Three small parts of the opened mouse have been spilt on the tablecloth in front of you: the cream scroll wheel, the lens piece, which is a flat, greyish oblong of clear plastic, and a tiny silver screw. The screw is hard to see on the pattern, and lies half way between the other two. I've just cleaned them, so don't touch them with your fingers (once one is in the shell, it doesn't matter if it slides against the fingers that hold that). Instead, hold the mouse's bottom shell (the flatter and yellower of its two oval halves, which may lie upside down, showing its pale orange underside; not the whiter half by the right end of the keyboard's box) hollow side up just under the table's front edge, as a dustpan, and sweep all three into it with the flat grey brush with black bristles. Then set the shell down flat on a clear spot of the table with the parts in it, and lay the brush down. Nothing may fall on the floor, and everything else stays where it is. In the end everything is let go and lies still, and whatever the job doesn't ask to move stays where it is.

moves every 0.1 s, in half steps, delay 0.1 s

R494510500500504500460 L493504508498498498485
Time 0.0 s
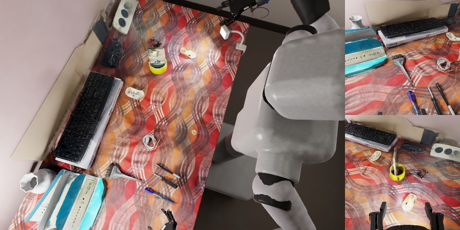C572 R550682418418557492491501600071e656677371 L486719219440560553565497576070e602688211

R486520497500506500460 L487510513498496498485
R482524493500506500471e509494487 L482510521498496498490e500486480
R482524493500506500490e509492487 L482510521498496496500e500482476
R487530491498506498500 L490514521496498494500
R484528493498508500500 L486512521496498496500
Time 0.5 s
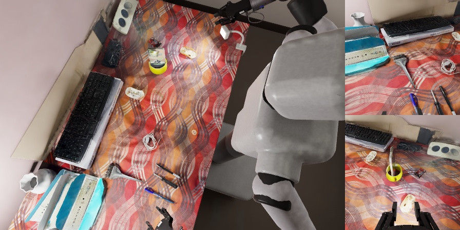C572 R546687417418557497496500600031e657677369 L482721222439562550561496579056e601687209

R482524493500508502500 L482510523498496496500
R486516493 L487504517
R486516493500504500500 L489504515498498498500
R484520497500506500500 L485510515
R482524493500508500500 L482510523498498498500
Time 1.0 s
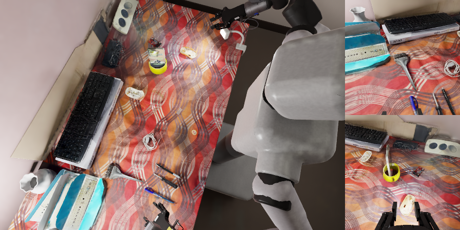C572 R543692417418557502502500600031e656680366 L479724226440565546558496581056e599688209

R482524493500508500500 L482510521496496496500
R483524491498506502500 L482508521496496496500
R482524493498506502500 L482506523498496498500
R482524495500508500500 L482508521498496498500
R486516493 L489506515
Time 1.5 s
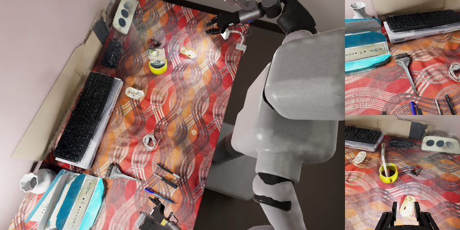C572 R539699416418557508509500600031e654683362 L475726230440568542555496584056e595691209

R488516493500504500500 L489506515498498498500
R488522495500506500500 L485508517496496498500
R484526493498508500500 L482508523498496498500
R484526493498508500500 L482508523498496496500
R485524491500508502500 L482510521e476510496
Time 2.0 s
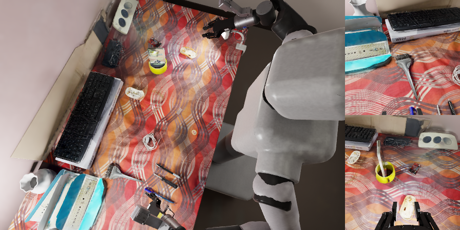C572 R536704415419557513515500599031e652686360 L471729234441571539551496586056e591694210

R485524491500508502500 L480508521498498498500
R483526491498506500500e495506492 L483512519498496496500
R488516493e498502500 L487506515
R492518493498504500500 L489506515498498498500
R492524495500508498500 L487510515496496496500
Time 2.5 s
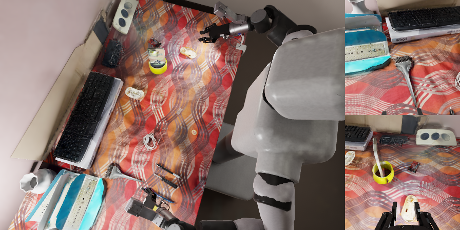C572 R533710414420557517521500598031e651688357 L467731238441572536549497587056e586697211

R492530493498510498500 L482510521498496496500
R491528491498508500500 L480510521498496498500
R491528491498508500500 L483512519498496498500
R492530493498508498500 L484512521498496496500
R492530493498508498500 L483512519498494496500
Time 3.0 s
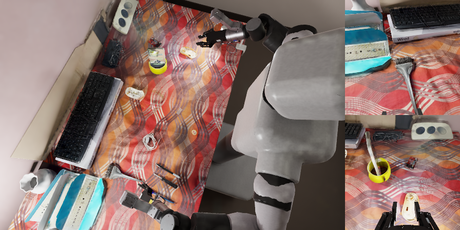C572 R532717413422559523529500596031e649690353 L464733242442575532545497589056e581700213

R494520496498506498500 L487506515
R496520494498506498500 L489508515498498498500
R498524496498508498500 L487510515496496496500
R499530492496510498500 L482512521498496496500
R498530494498510498500 L482510523498496496500
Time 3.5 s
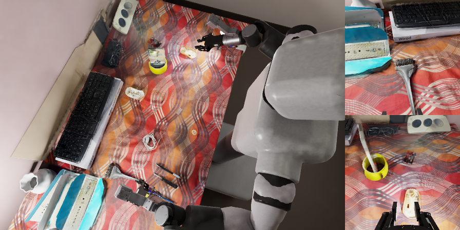C572 R531723413426561528535500594031e647692350 L460736246443577527542498591056e575703217

R499532492498508498500e499502492 L482512521498496496500
R499530492496508498500e500500496 L482510521498496498500
R501530492496508496500 L485510519498496496500
R498522494498506498500 L489508515
R498520494498504498500 L489508513500496498500
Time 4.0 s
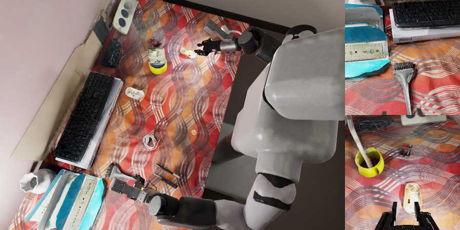C572 R531730412430563533542500591031e646693347 L456738250444580524539499592056e570705221

R500520496498506498500 L489510511498496498500
R500520496498506498500 L491508515498496496500e490502501
R498518496498504498500e503498508 L491506513e486492475
R498516496498504498500e507496513 L493508508496498494500
R500514496 L496508504494498494500e465470435
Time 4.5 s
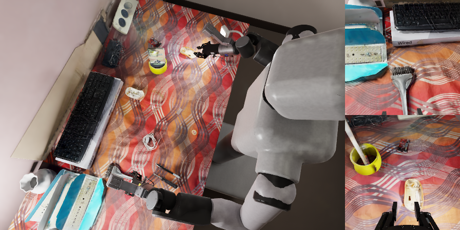C572 R531734411432565536547500588031e645694345 L453739253444580523535498593056e566705220

R500514496500504498500 L494508502492498495500
R500512496 L494506504
R498512494498502500500e504498506 L493504508
R500510498498502500500e505496512 L496504506
R500510498 L496504506500498498500
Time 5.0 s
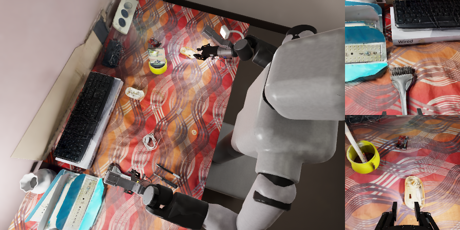C572 R531737411434565537549500587031e645693346 L452741255446582520534500594056e561702213

R500508496500502498500 L496504504e487494491
R500508498 L496504504
R498508498498502500500 L496504502
R498508498 L496504504498500500500
R498506498500504500500e505496512 L496502504
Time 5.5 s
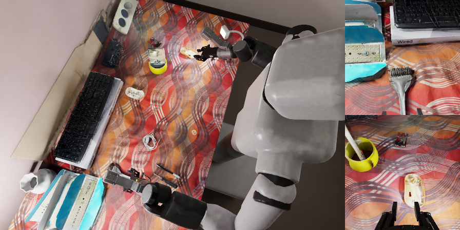C572 R531739410435566538550500586031e645693347 L451742256446582519533499594056e559701212

R500506498e507496515 L496502504498498498500e485492487
R500508494 L498504504e483488483
R500508496498500498500 L494502500
R500508498 L496504504
R498506498500502500500 L496504504
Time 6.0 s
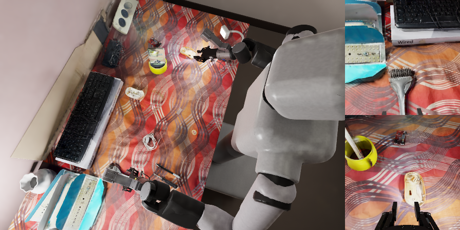C572 R532741410436567539552500585031e646693348 L450742256447583518532500595056e556700210

R500506498 L496502504e485488483
R498504498e501498508 Le487488483
Re501498510 L498502496
hold
hold
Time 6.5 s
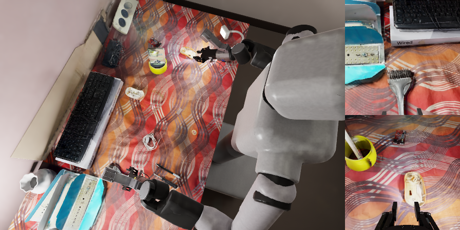C572 R531741410437566540553500585031e646693349 L450742257447583518532500595056e555699209

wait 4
R494506504498502498494 L498506502500498498500
R487512507498502498493 L494510502
R481510509500502500495 L494512504
R481512511 L494512504e484482477
R481512511 L494514504e480478472
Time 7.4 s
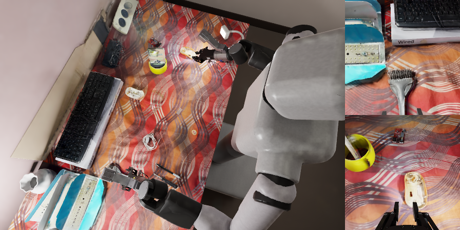C572 R529744411438568540554500584024e643695350 L449744258447583518531499595056e554699209

R481512511500502500500 L492514495
R489506507 L496508500
R490506505 L496506502
R487510507 L494508502e481482483
R487506507 L496508502e480478476
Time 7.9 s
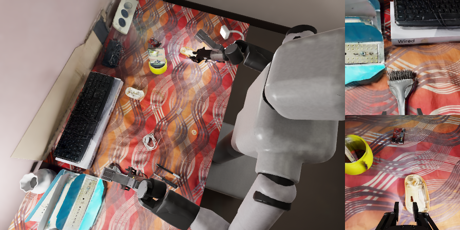C572 R526747413439568540555500584024e640698351 L447747258447583518531499595056e551696205

R489504507500502500500 L494508496
R489506507 L494508502
R492506503e497500514 L498506502
R494506504e501500514 L498504502498498500482e487486489
R494506504 L498506502498498500482e483484487
